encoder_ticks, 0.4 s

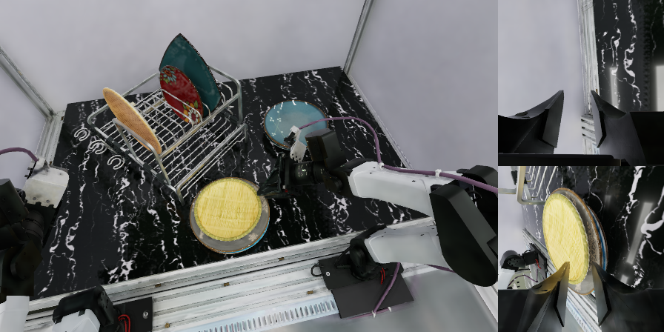R joints 17 70 24 2 -38 39, 220 -111 84, 38 74 -55, 8 -62 -78, 27. L joints 7 31 40 -43 -20 40, 186 412 200, 72 43 -54, -7 -74 -67, 35. Camera -120 2 716, 56 -11 -82, -20 -98 0
2238,2842,2324,2072,1616,2497,27,2130,2402,2498,1556,1825,2506,35

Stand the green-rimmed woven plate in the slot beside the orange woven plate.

2271,2884,2306,2156,1639,2532,26,2130,2402,2498,1556,1825,2506,36
